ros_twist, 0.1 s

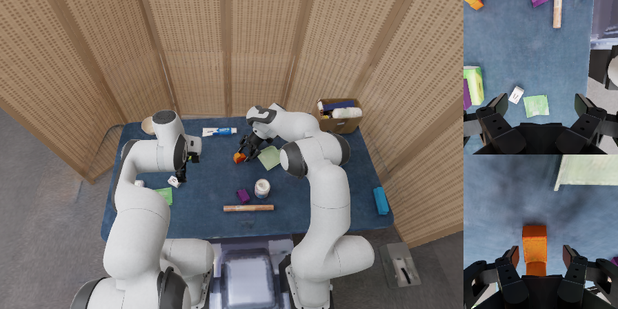R 563 12 38, -35 54 -77, -85 -53 2, 58. L 330 253 312, -2 -1 -100, -100 -3 2, 85. Camera -141 46 1211, 52 2 -86, 0 -100 -2

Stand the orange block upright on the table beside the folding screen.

right_twist: {linear: {x: 0.002, y: 0.002, z: -0.005}, angular: {x: 0.00, y: 0.00, z: 0.00}}
right_gripper: {position: 0.054}
left_twist: {linear: {x: 0.000, y: 0.000, z: 0.000}, angular: {x: 0.00, y: 0.00, z: 0.00}}
left_gripper: {position: 0.085}
